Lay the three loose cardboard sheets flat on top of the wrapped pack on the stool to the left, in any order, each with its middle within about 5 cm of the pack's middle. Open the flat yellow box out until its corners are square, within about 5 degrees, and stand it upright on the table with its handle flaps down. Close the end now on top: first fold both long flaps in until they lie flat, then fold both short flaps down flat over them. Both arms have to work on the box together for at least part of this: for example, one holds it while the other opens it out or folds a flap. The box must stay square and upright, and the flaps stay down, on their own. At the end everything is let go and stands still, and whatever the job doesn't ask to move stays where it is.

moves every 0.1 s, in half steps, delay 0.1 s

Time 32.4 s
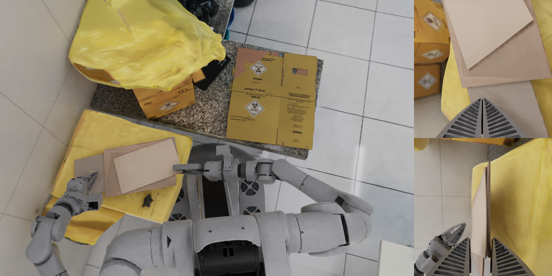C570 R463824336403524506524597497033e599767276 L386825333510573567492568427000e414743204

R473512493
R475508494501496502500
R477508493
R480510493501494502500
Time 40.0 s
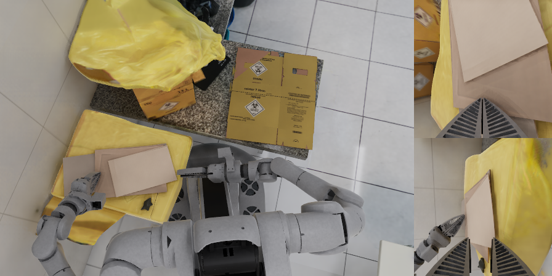C570 R468834336403523500523597500033e596767281 L385835335510573567492568427000e414747208

R519476509500504500500
R520478511500506500500
R520478511499506498500
R519480512
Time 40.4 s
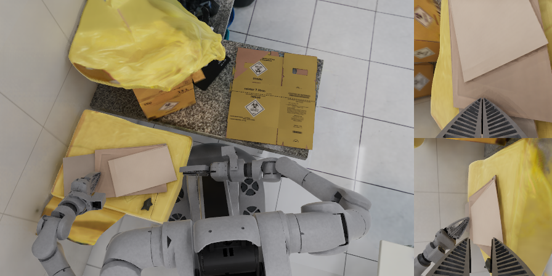C570 R471829337403523503523597499033e600766279 L385835335510573568492568427000e414747208

R519482512500504500500
R513490511
R512490509
R512484512500504500500
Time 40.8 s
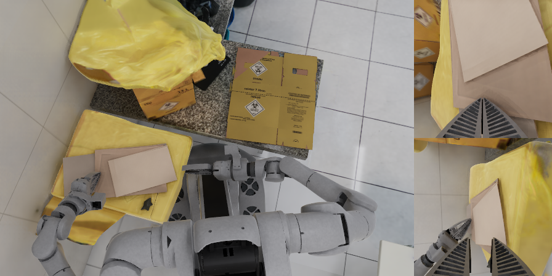C570 R473826337403523504523597498033e603764278 L385835335510573568492568427000e414747208

R512486512
R512488512500506500500
R512488512
R512492509
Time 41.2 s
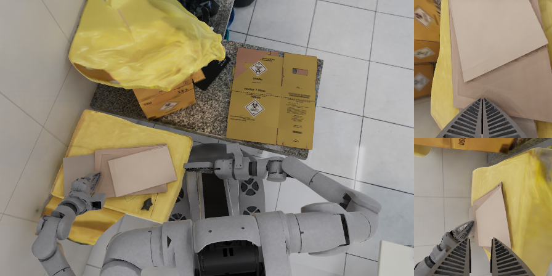C570 R474823338403522506522597498033e605763277 L385835335510573568492568427000e414747208

R511492510
R509492511
R508492509499504498500
R508492509
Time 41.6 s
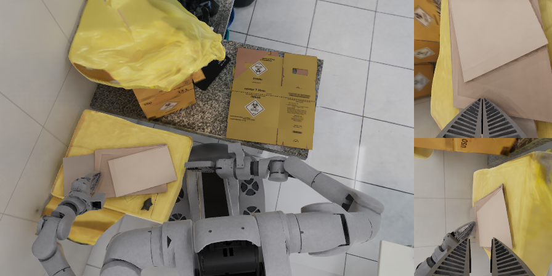C570 R476822339403523507523597498033e606762276 L385835335510573568492568427000e414747208

R510494508
R509494511
R508494509
R507494508
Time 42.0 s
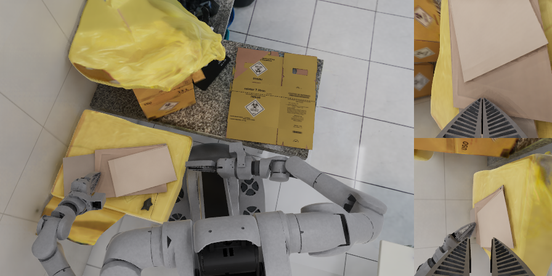C570 R476821339403523507523597497033e607761276 L385835335510573567492568427000e414747208

R507494508502504499500
R508492509
R508494509
R509494511
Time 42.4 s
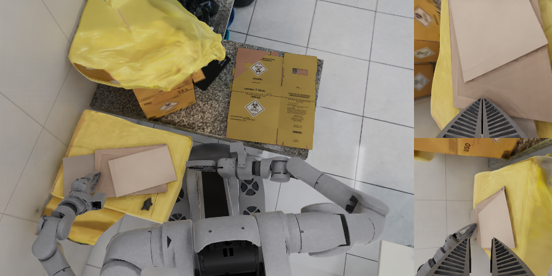C570 R477819340403523508523597498033e608760275 L385835335510573567492568427000e414747208

R508494509
R507494508
R504498507
R504500507
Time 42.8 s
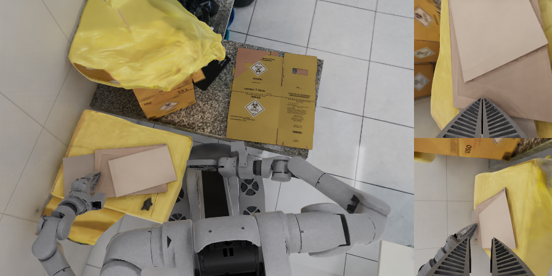C570 R478818340403523508523597498033e609760275 L385835335510573567492568427000e414747208

R504500507
R504500507
R504500507
R502500503
hold
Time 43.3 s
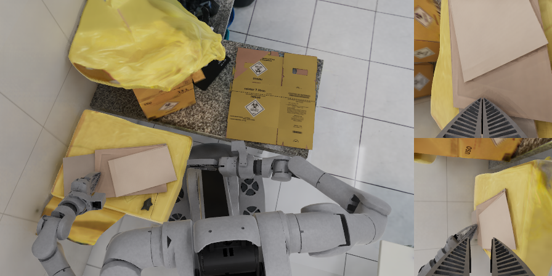C570 R478818340403523509523597498033e609759275 L385835335510573567492568427000e414747208

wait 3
L499504503
L500506504
L500504504
hold
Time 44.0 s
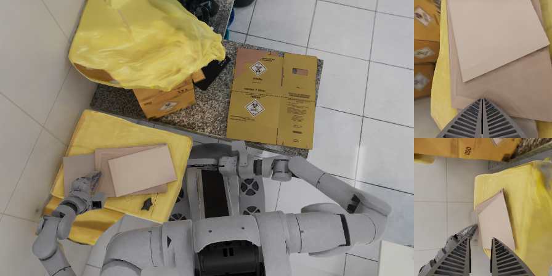C570 R478818341403523509523597498033e609759275 L385836336510573568492568428000e414748208

hold
hold
hold
L490500499
L482500497
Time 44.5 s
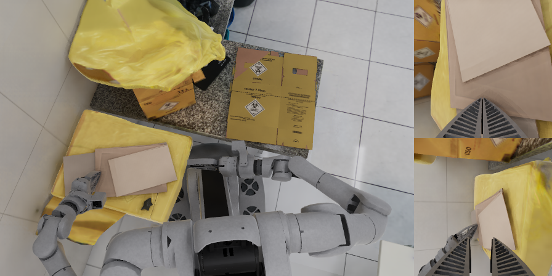C570 R478818341403523509523597498033e609759275 L385836336510573568492568427000e413747209

L472496496
L469496495
L465494495
L463494496
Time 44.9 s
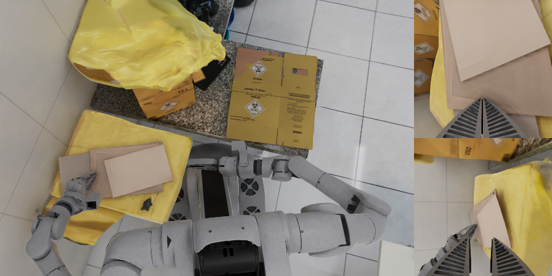C570 R478818341403523509523597498033e609759275 L379836335510573567492568427000e410746210

L461494497
L461494497
L460492498
L461492497
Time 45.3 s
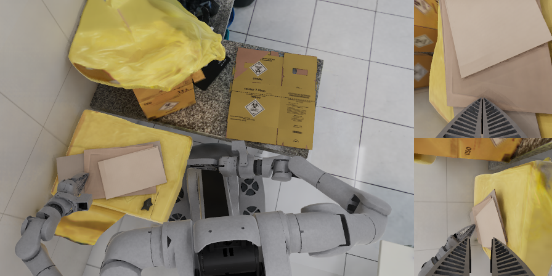C570 R478818341403523509523597498033e609759275 L371835334509573567492568427000e406744213

L465492500
L470494504
L473494505
L476494503
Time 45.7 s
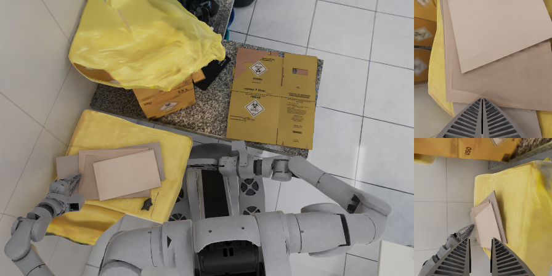C570 R478818341403523509523597498033e609759275 L364835334510573567492568427000e402742215

L486496504
L497498506
L501484506
L501472506
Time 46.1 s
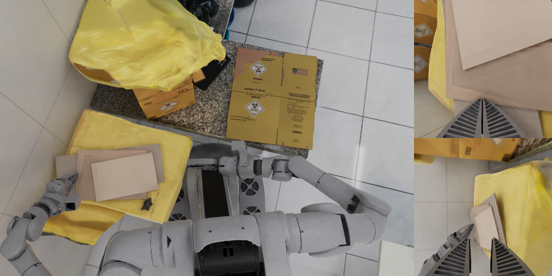C570 R478818341403523509523597498033e609759275 L363835334510574567492568427000e401741216

L509432495
L517404481
L515438482
L509486492
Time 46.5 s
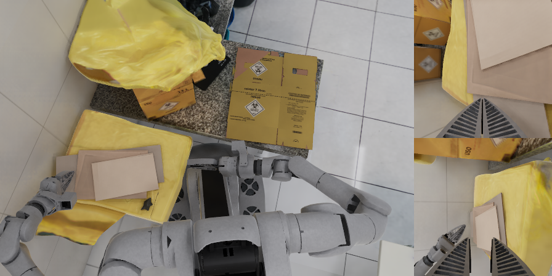C570 R478818341403523509523597498033e609759275 L364821333509573568492568427000e402738212

L504502500
L505502504
L500500500
L500500500
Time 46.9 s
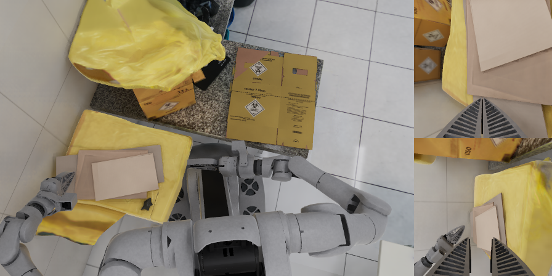C570 R478818341403523509523597498033e609759275 L364822333510573567492568427000e402738211

hold
hold
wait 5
L512504500e505504497
L542520496497502499500e522516487
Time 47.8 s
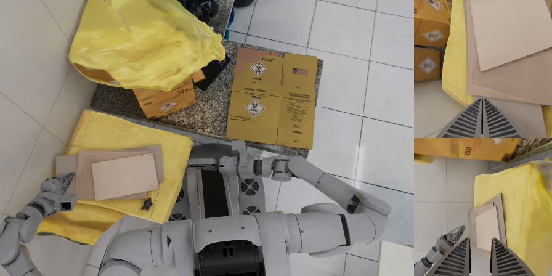C570 R478818341403523509523597498033e609759275 L365822333510573568492568427000e404739210

L580538490495502499500e545528478
L609542492e566538470
L625530499e582540466
L624512506e588538469
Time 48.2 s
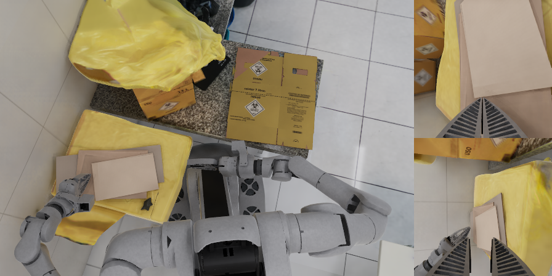C570 R478818341403523509523597498033e609759275 L385829332511575566491566426000e414744206

L608492513504498500500e584532476
L582482517505496501500e571524483
L550484510e547514489
L520492502e520506495
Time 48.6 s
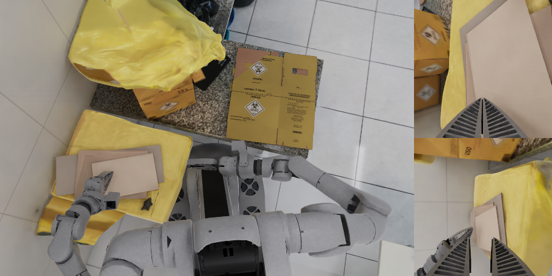C570 R478818341403523509523597498033e609759275 L402827335510573568491568428000e426749202

hold
hold
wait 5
L500518500
L499538503
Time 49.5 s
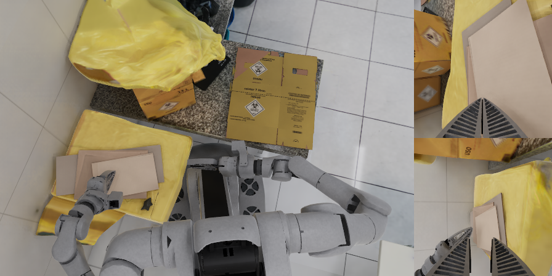C570 R478818341403523509523597498033e609759275 L402828334509573567491568427000e428750202

L501548506
L502548508
L502530508
L502512508
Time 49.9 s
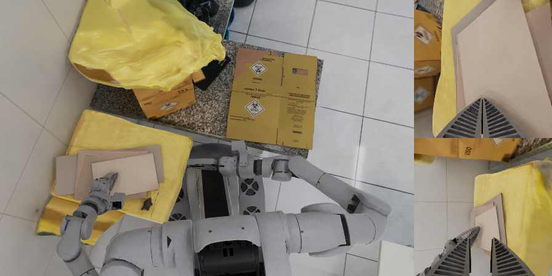C570 R478818341403523509523597498033e609759275 L402837335509574567491568427000e429752204

L501504509
L501506509
L493504509
L487502505
